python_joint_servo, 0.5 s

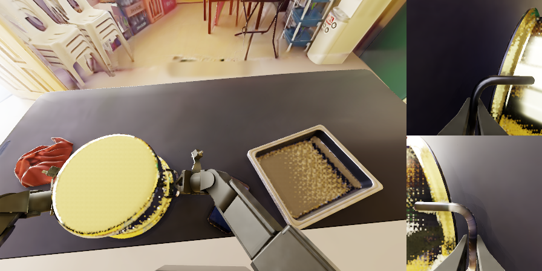R joints -34 1 48 -42 -79 4 45, 480 76 15, 13 76 -63, 13 -65 -75, 10. L joints 24 -38 -26 39 96 -26 -63, 443 371 24, 33 -69 -64, 13 -64 76, 7. Camera 322 -28 564, 55 3 -84, 0 -100 -3
right.servo_j([-0.601, 0.014, 0.829, -0.735, -1.373, 0.064, 0.790])
right.gripper.move(0.010)
left.servo_j([0.411, -0.670, -0.462, 0.678, 1.681, -0.447, -1.091])
left.gripper.move(0.007)

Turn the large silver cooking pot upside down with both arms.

right.servo_j([-0.605, 0.017, 0.823, -0.759, -1.374, 0.049, 0.797])
right.gripper.move(0.026)
left.servo_j([0.416, -0.668, -0.467, 0.662, 1.680, -0.471, -1.094])
left.gripper.move(0.000)
